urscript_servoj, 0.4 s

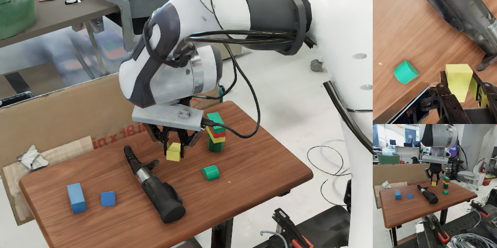R joints 16 28 -15 -119 11 146 35, 587 12 73, 0 0 -100, 66 75 0, 29. Camera -187 406 839, 69 -38 -62, -48 -88 0
servoj([0.2805, 0.4828, -0.2604, -2.0799, 0.1898, 2.5462, 0.6055])
rq_move(167)

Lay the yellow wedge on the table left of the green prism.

servoj([0.2540, 0.6003, -0.2785, -1.9652, 0.2464, 2.5411, 0.6977])
rq_move(255)
